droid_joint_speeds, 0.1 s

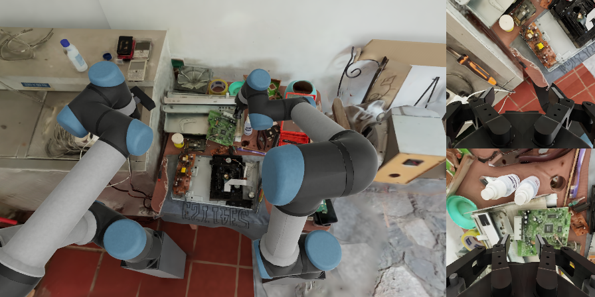R joints -170 -75 109 -142 -80 112, 568 -32 168, 27 23 -94, -95 22 -22, 40. L joints -205 -117 116 -88 -91 17, 321 306 317, -1 0 -100, -67 -74 1, 85. Camera -135 -11 1067, 49 3 -87, 5 -100 0

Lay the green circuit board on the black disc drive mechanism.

[0.01, 0.05, -0.02, -0.03, 0.00, 0.01, 0.54, 0.00, 0.00, 0.00, 0.00, 0.00, 0.00, 0.00]
